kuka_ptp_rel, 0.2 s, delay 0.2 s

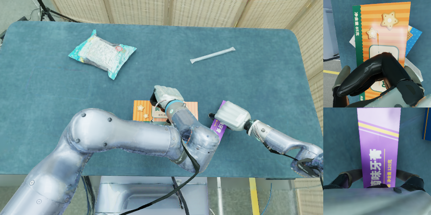R joints 39 -76 -4 -67 -110 54 1, 375 -264 40, -2 -1 -100, 47 88 -1, 51, tips -6 93 117, -24 139 137, -25 77 86, -40 78 73, -56 70 69. L joints -116 -102 -37 -66 -57 88 87, 374 -38 149, -25 0 -97, 97 -1 -25, 95, tips 11 69 133, 25 153 141, 32 71 98, 44 75 81, 57 70 67. Camera 145 -2 822, 35 -3 -94, 1 -100 4

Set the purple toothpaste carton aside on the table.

R: PTP_REL {A1 -0.04, A2 -0.60, A3 -0.06, A4 0.80, A5 -0.08, A6 0.13, A7 0.15}
R: GRIP(0.0)
L: PTP_REL {A1 -0.33, A2 -1.50, A3 1.01, A4 0.06, A5 1.29, A6 0.54, A7 -1.94}
L: GRIP(101.9)
